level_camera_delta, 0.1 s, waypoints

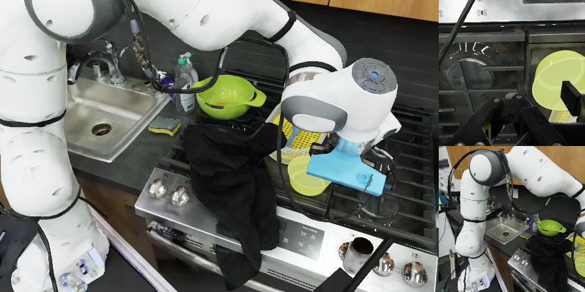R 272 602 571, 11 95 28, -91 -2 42, 46. Camera 816, 0 67 75, 100 0 0

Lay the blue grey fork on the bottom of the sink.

R482482562498500501501
